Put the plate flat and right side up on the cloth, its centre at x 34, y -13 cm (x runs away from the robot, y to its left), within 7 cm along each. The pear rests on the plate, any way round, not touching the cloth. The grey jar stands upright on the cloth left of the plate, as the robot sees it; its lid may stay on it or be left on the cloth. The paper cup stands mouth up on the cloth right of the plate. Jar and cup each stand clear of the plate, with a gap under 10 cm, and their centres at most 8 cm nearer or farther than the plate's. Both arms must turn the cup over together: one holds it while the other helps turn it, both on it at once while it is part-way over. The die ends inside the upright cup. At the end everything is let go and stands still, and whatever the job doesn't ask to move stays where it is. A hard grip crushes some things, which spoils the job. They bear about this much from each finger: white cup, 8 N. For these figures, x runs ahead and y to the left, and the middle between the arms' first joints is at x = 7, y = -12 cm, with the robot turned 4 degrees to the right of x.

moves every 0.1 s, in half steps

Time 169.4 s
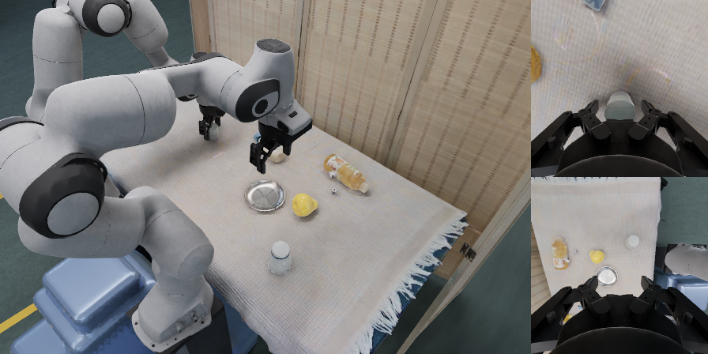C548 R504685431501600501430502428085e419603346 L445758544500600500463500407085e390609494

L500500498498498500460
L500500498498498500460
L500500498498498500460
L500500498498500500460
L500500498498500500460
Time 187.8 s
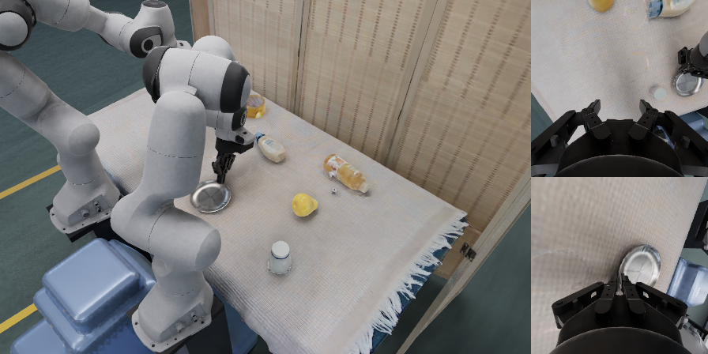C548 R458758482480590462460457419007e464615423 L417712536500600500541500409078e352595453

R502496498
R504496498
R504496498
R504496498
R502496498
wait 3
R500498500502500498515
R500498500502500498515
R500498498500500498515
R500498498500500498506
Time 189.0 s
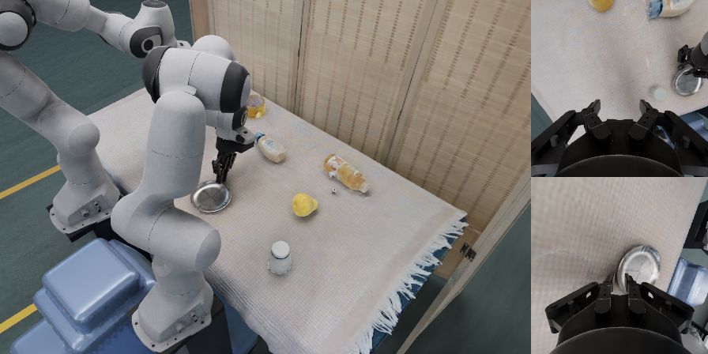C548 R458757482480590462460457419022e464615423 L417712536500600500541500409078e352595453

hold
R500502496
R500502496
R500502496
R500502496
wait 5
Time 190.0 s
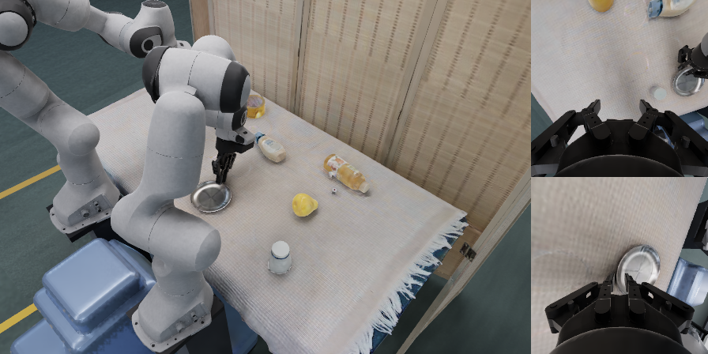C548 R458757482480590462461457419022e464614423 L417712536500600500541500409078e352595453

R502496502500500498540
R504494504500500498540
R506486508500500500540
R507480512500500500540
R524468507502496500537
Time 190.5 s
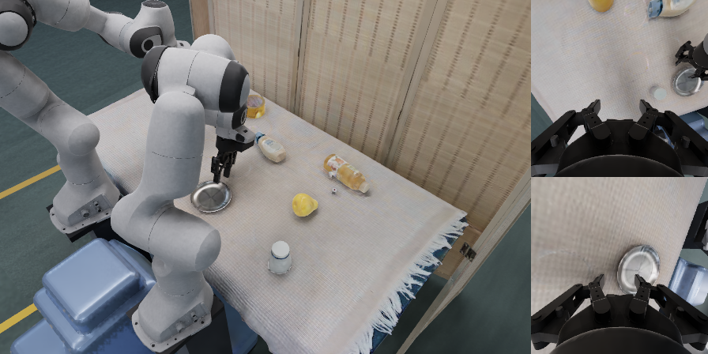C548 R459756483481591463460458418066e464613421 L417712536500600500541500409078e352595453

R538456504506492500525
R567446487512482503513
R593438470516472505500
R623434444522462503500
R642434426526454503500
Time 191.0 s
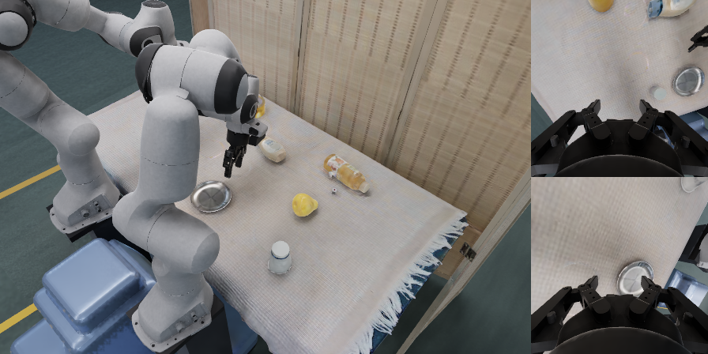C548 R472746480483593469472465411085e463608413 L417712536500600500541500409078e352595453

R646440421530450501500
R642446420530450499500
R644454419530448495500
R646462419530444493500
R652474419530442491500
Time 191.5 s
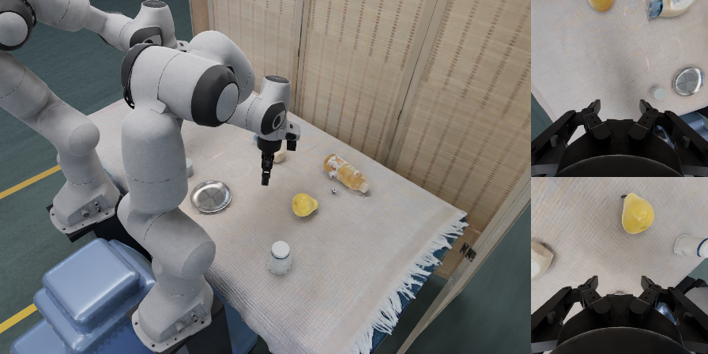C548 R497737468490598482497482402085e461600397 L417712536500600500541500409078e352595453

R656482417530440491500
R644500427526446491500
R627514436522452491500
R588526456516464493500
R557534477510472496500
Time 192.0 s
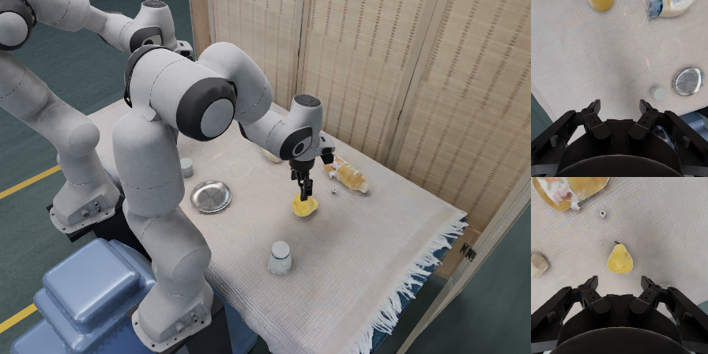C548 R524736453499600497527497404085e462598389 L417712536500600500541500409078e352595453

R528534495506482498500
R516534509504488500500
R511530513502494502500
R512524511502494502500
R512520511
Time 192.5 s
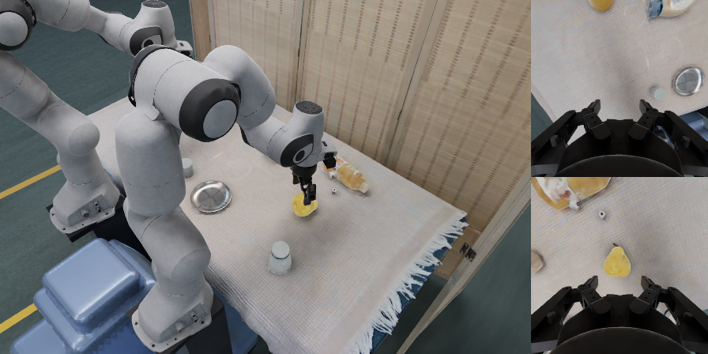C548 R526739451500600499533499405085e464599390 L417712536500600500541500409078e352595453

R512518511
R512518511
R512518511
R512516511
R510512508
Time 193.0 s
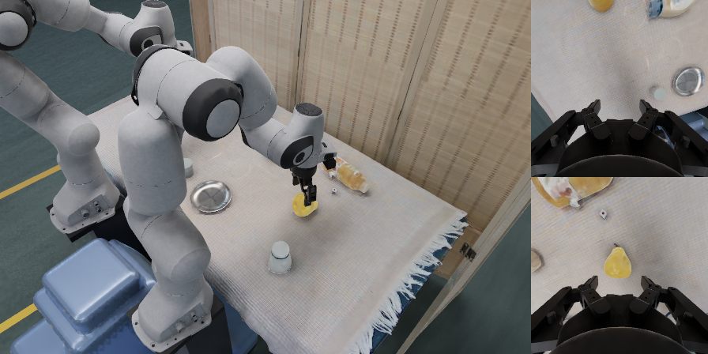C548 R526740451500600499535499406085e465599391 L417712536500600500541500409078e352595453

R510506508
R510500508
R506496506
R502496502
R498496498
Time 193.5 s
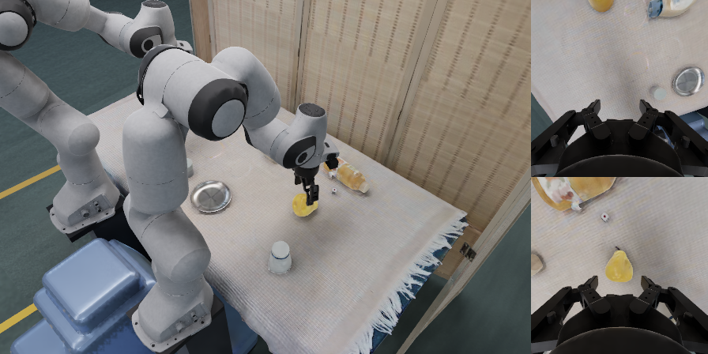C548 R528741452500600500535500406085e467600392 L417712536500600500541500409078e352595453

R496498496
R496498496
R496498496
R496498496
R496498496
R496498496
R498498498
R498496498
R498496498
R500498500
R500502502
R502510504
R504518508
R504528508
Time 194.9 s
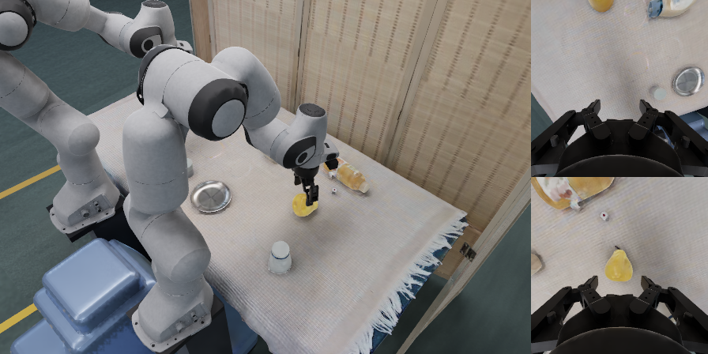C548 R527741452499600499535500406085e467600392 L417712536500600500541500409078e352595453

R504538508
R506546508
R508552510
R508552510
R510548508
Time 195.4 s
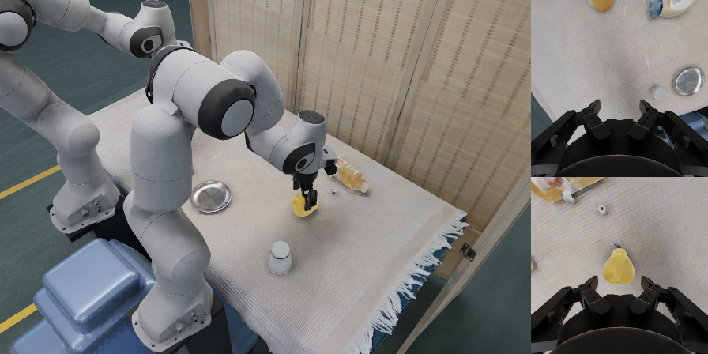C548 R527748452498600499535500406085e471602395 L417712536500600500541500409078e352595453

R510538508
R512532509
R512528511
R512524511
R512524511
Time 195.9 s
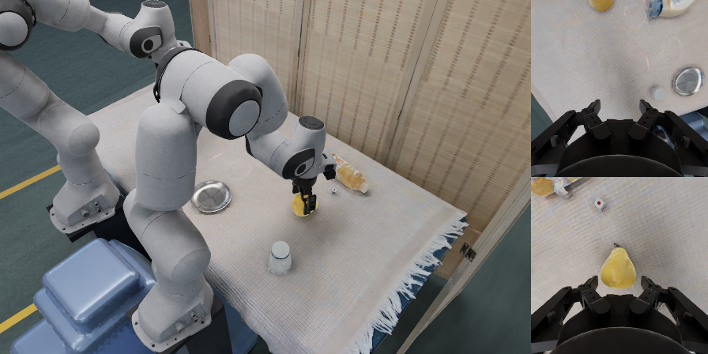C548 R526751452498600499535500406085e473603397 L417712536500600500541500409078e352595453

R512526511
R512526511
R510524510
R512520511
R512516511
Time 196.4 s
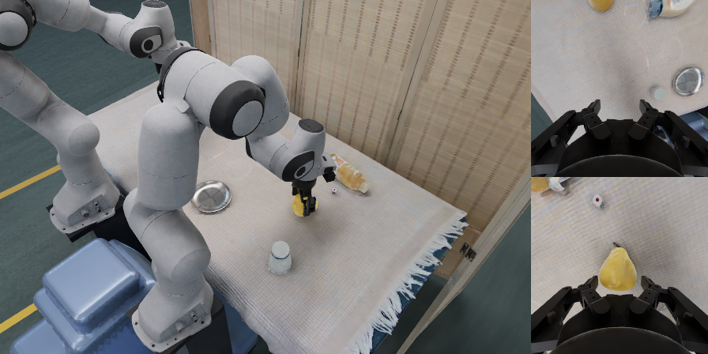C548 R526753451497600499534500406085e475604398 L417712536500600500541500409078e352595453

R512512511
R512512511
R512512511
R510512508
R506510506
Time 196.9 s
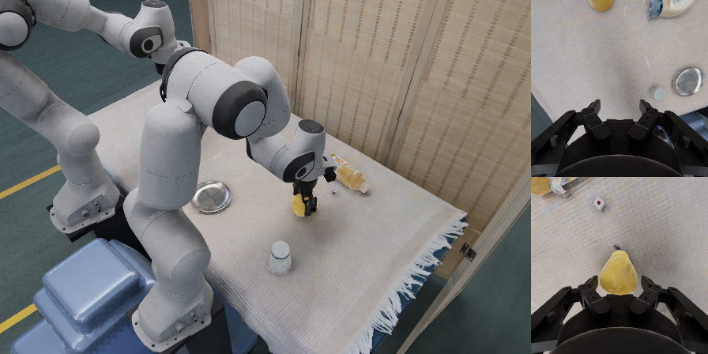C548 R527754452499600500535501406085e475605399 L417712536500600500541500409078e352595453

R502506504
R500502504
R498498504
R498496502
R498496500
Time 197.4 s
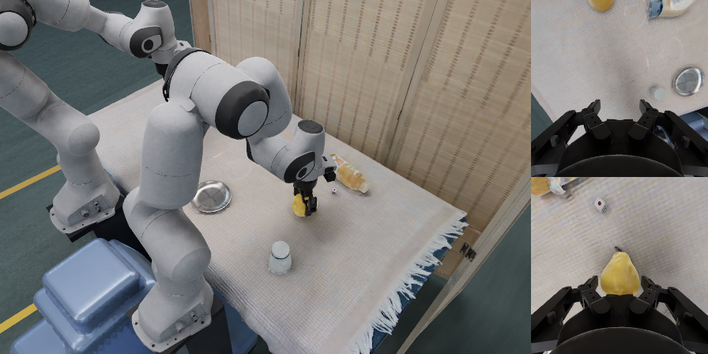C548 R528756453499600500535500406085e476606400 L417712536500600500541500409078e352595453

R500496498
R500496496
R500496496
R498496498
R498496498
R498496498
R498496498500500500460
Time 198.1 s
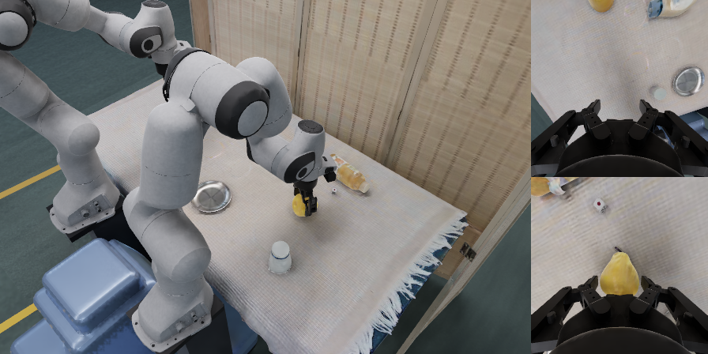C548 R528756453499600500535500406084e476606400 L417712536500600500541500409078e352595453

R498496498500500500460
R498496498500500500460
R498498498500500500460
R496500498500500500460
R496500498500500500460
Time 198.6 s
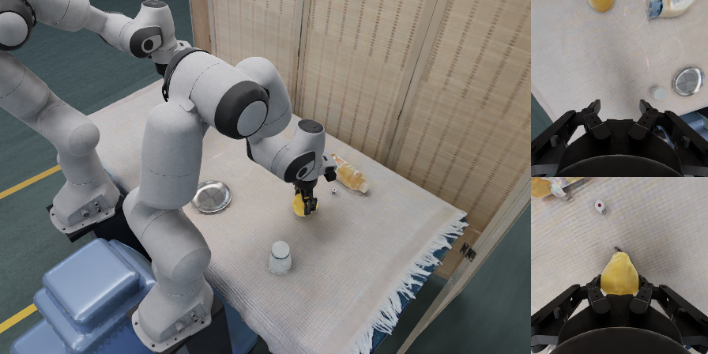C548 R528755453500600500535500406066e476605400 L417712536500600500541500409078e352595453

R496500498500500500460
R496500498
R496500498
R496500498
R496500498
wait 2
R498494498
R498488498
R492476500500498500490
R486462501500496500490
R462446506500486500490
R438436507500478502490
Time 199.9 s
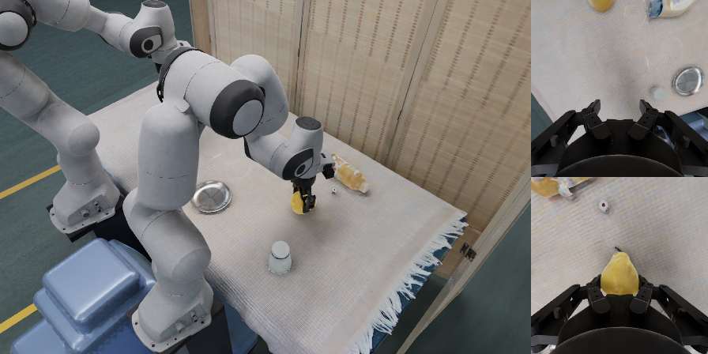C548 R526752454500600500537500407066e473604398 L417712536500600500541500409078e352595453

R395434513498460502490
R361434516498446502490
R337442519500436500490
R327450518500432500490
R325464518500432502490
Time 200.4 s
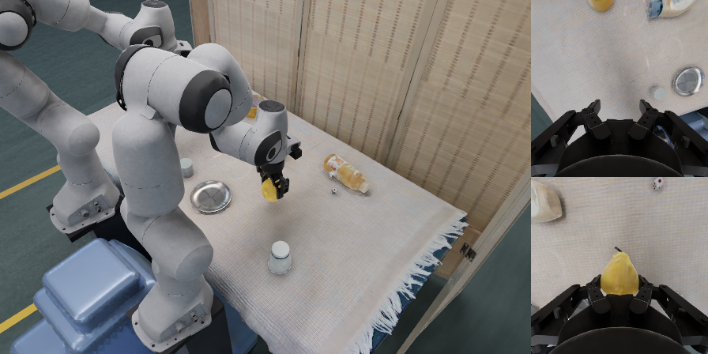C548 R503744459501600499562499422066e459598392 L417712536500600500541500409078e352595453

R329472518500432504490
R333486520502434504490
R335496522502434504490
R343512525502436504490
R351526527502438504490
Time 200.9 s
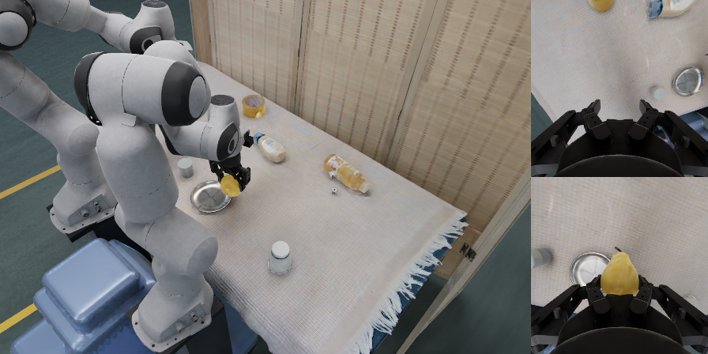C548 R471743463502600498589497455066e447596388 L417712536500600500541500409078e352595453

R377540526504448504490
R399552527502456506490
R437560523502470506490
R463562520500482508490
R481554517500492508490
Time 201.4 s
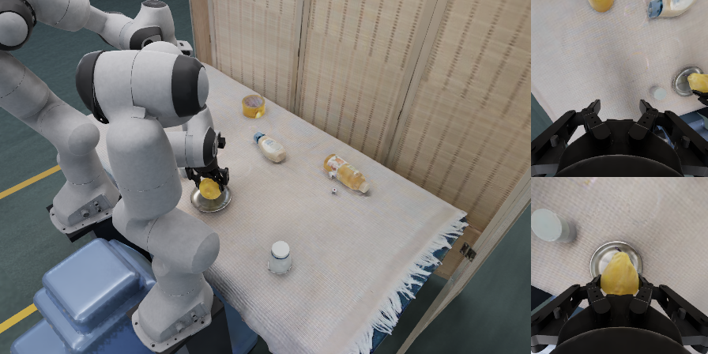C548 R452749464503600500598497480066e447597394 L417712536500600500541500409078e352595453

R489542518500498506490
R495528520
R497520522
R497512524
R495510524
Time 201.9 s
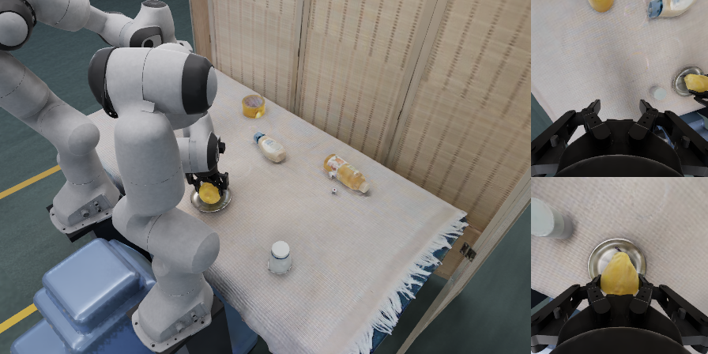C548 R452753463502600499598498481066e450599398 L417712536500600500541500409078e352595453

R495510524
R495510524
R497510522
R497510516
R500506510
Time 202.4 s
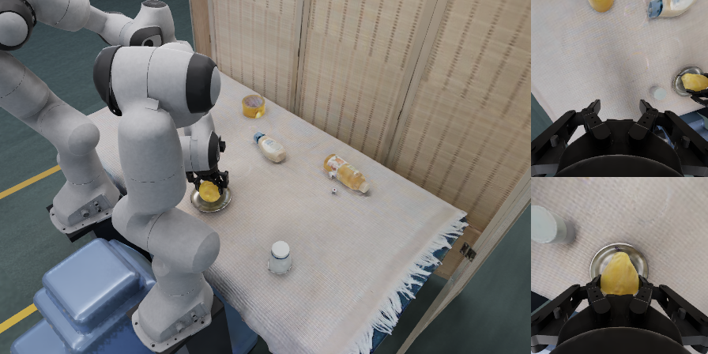C548 R451754466500600500598499480066e452600400 L417712536500600500541500409078e352595453

R500504504
hold
R500496498
R500496496
R500496496
R500496496
R500496496
R500496496
R500496496
R500496496
R500496496500498500519
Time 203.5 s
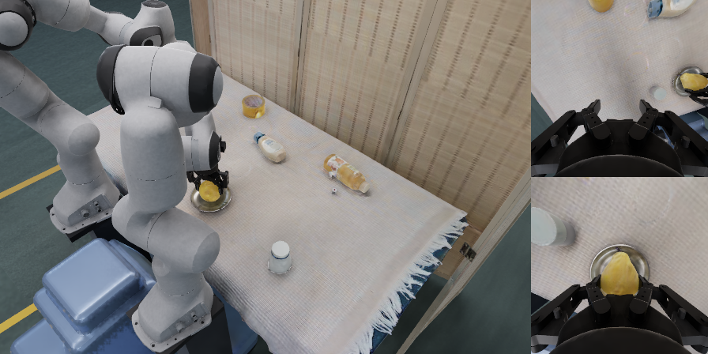C548 R451755467500600500598500480066e452600401 L417712536500600500541500409078e352595453

R500496496500498500519
R500496496500498500519
R502496496500500500512
R504496496
R504496496
R504496496
R504496496
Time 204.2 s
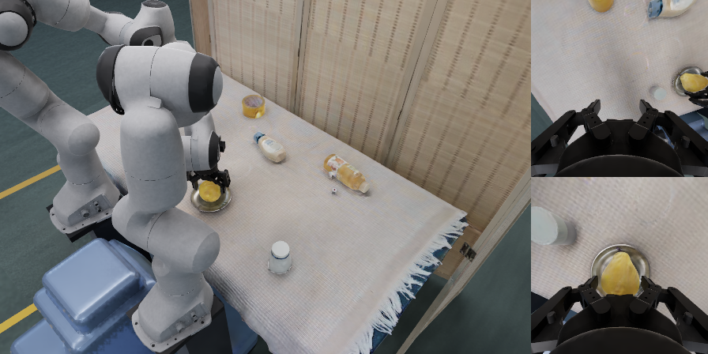C548 R451755467500600500598500481085e452600401 L417712536500600500541500409078e352595453

R504496496
R502498498
hold
hold
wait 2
R500498500
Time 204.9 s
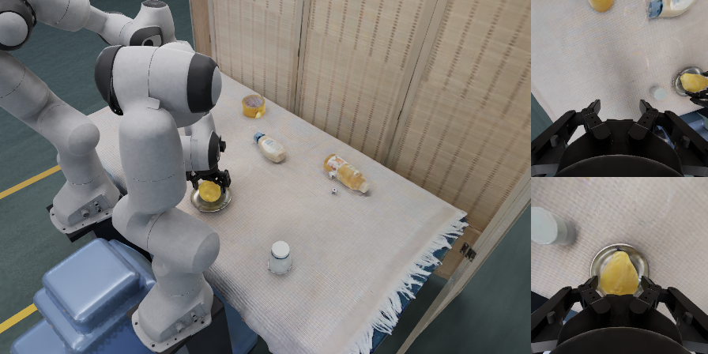C548 R451754466500600500598500480085e452600400 L417712536500600500541500409078e352595453

R500494500
R500482500
R502472498
R504452496
R508436494
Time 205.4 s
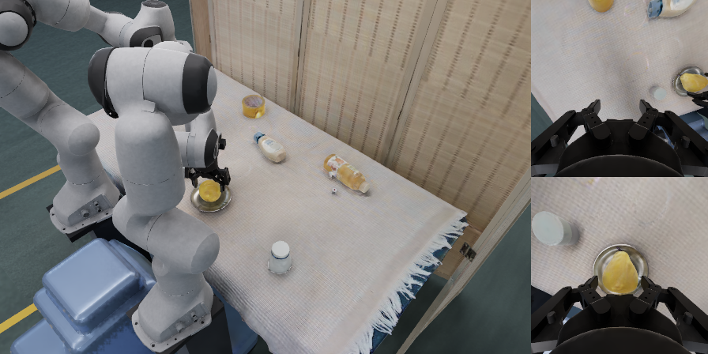C548 R451752467498600499598501480085e450599398 L417712536500600500541500409078e352595453

R527424483498506498500
R545416472500514498500
R576418449498526498500
R603424431498534498500
R633438404498546500500
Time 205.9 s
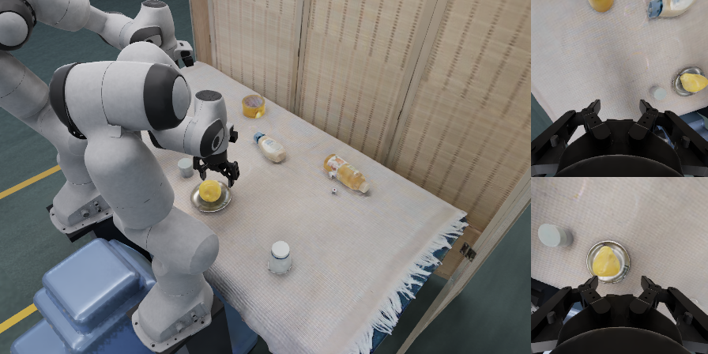C548 R462737460498600498594502467085e440595380 L417712536500600500541500409078e352595453

R649450387498554502500
R648466373498558504500
R638476366496558504500
R624488362496558504500
R617498357494556504500
